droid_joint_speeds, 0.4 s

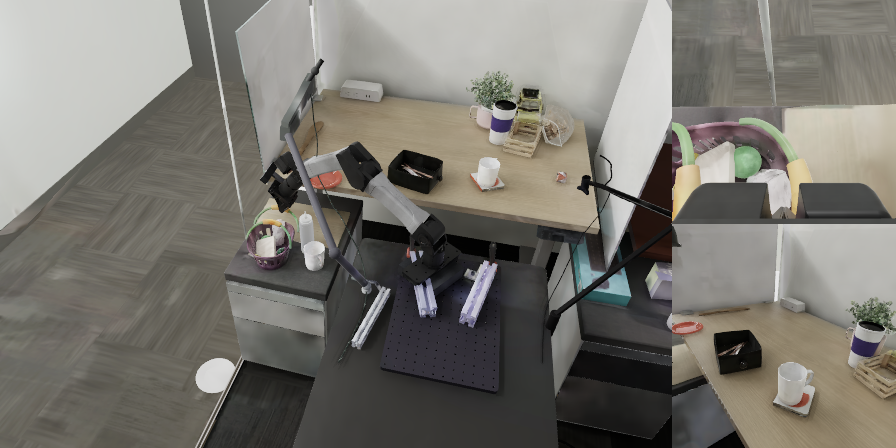R joints 11 156 123 -20 -12 -18, 595 139 146, 53 32 -78, 54 -84 2, 0. Camera -665 928 1354, 58 -48 -66, -65 -76 -1

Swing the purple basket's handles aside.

[-0.03, 0.08, 0.08, 0.00, -0.02, -0.02, 1.00]
